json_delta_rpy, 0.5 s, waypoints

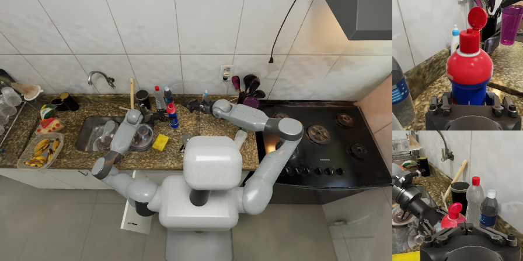R 604 113 274, 43 77 -47, 87 -49 0, 0. L 627 183 134, 45 -76 -47, -86 -50 0, 57. Camera -162 -4 1275, 50 2 -87, 2 -100 -1

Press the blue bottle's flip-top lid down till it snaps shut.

{"right": {"position": {"x": 13.3, "y": 54.1, "z": 0.2}, "rotation": {"roll": 0.4, "pitch": 0.2, "yaw": 1.4}}, "left": {"position": {"x": 0.0, "y": 0.1, "z": 0.1}, "grip": 0.19}}
